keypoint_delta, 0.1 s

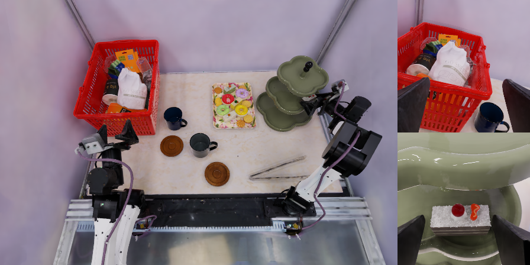R 463 784 601, -47 11 87, 88 3 47, 80. L -298 608 375, -15 -31 94, 97 -25 8, 86. Camera 954, -3 87 49, 100 4 0

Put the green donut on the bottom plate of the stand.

R515490455493501494499505502 L500500500
